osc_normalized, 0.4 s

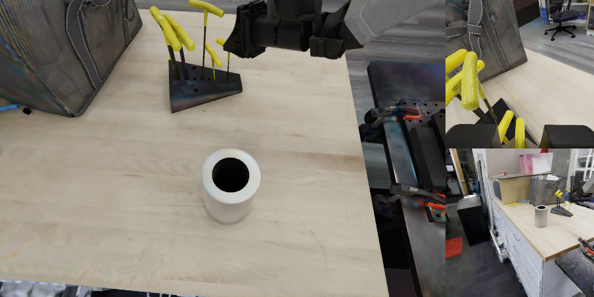R 499 -217 130, 78 -51 -36, -61 -76 -25, 10. Camera 483 277 574, 3 -46 -89, -100 -7 1

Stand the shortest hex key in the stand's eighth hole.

[0.002, 0.002, -0.007, 0.015, -0.001, -0.005, 1.00]
